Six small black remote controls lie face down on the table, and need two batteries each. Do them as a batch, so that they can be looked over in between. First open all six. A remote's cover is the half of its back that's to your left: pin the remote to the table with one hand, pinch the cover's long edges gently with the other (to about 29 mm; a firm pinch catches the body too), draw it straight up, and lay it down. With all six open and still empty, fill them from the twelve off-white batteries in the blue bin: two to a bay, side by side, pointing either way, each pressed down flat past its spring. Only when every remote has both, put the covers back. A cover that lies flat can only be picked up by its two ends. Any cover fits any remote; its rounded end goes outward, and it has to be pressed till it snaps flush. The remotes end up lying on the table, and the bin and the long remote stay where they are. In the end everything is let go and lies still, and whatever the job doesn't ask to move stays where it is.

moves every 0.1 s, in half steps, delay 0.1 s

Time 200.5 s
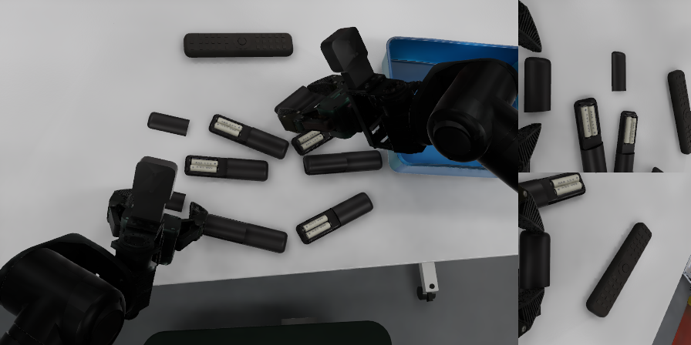C569 R547708353461579548576498564065e632638273 L493718313511578561598501482083e446643205

R542502438499520504500 L496504501500500500476
R527512460502516502500 L496504499500500500476
R509506481502508502500 L494502501500500502481
R501498494 L494504499500500502492
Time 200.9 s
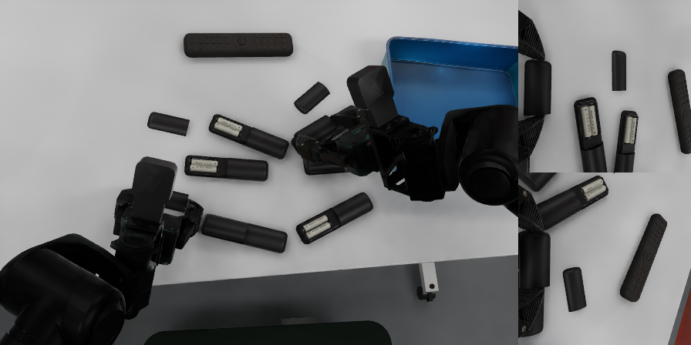C569 R553710343466579551583499556065e640644264 L493718313511578562598500481066e446643205

R499490506 L496504499
R499492506 L496504497
R499492506 L498504498
R499492506 L498504498498500500506
R497494504 L498502498
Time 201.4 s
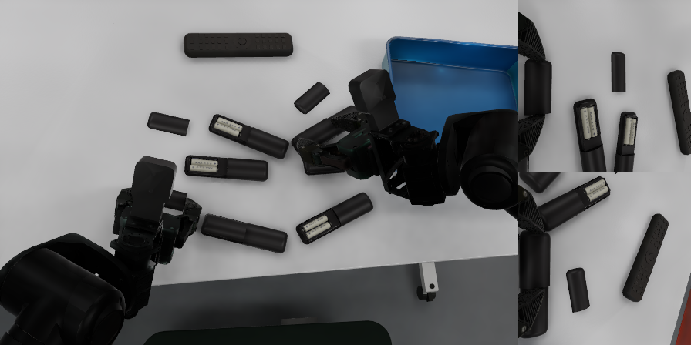C569 R553710343466578552583500556065e641644263 L493718313511578562598501481065e446643205

R499496504
hold
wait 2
R500508502 L500482498
R500518502 L500462500
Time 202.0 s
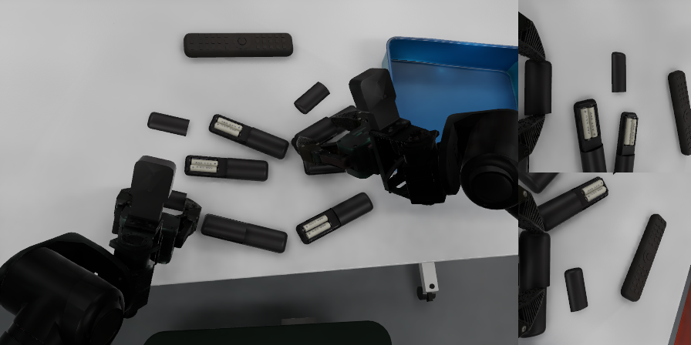C569 R553709344465578552583500556065e641644263 L492718312511579560598500482065e447644206

R500522498 L530442529504494501500
R497518493 L556430557506486499500
R495514495 L584444574507484495500
R495512495 L585464578507484497500
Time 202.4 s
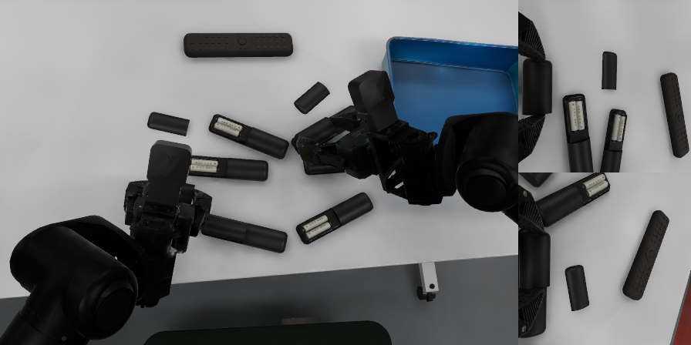C569 R554712344466578553583499555065e641644263 L497711316505580560599503488065e451648210

R497510495498500500514 L570488557505488497500
R496508497498500500510 L552498545505488495500
R496506497498500500508 L522498526503492496500
R496504497 L514492512
